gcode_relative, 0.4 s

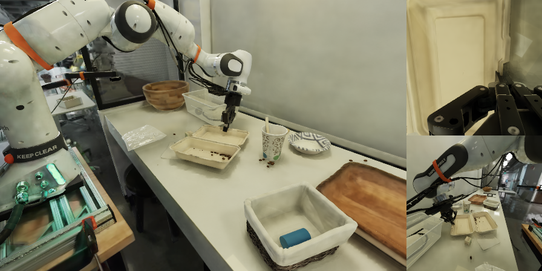R 655 -104 28, -39 -4 -92, 86 34 -38, 3. Camera 34 -681 430, 57 68 -45, 75 -66 -5

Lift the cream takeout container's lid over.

G91 G1 X-2.1 Y-0.9 Z42.5 A6.3 B-14.8 C-0.7 S0.0
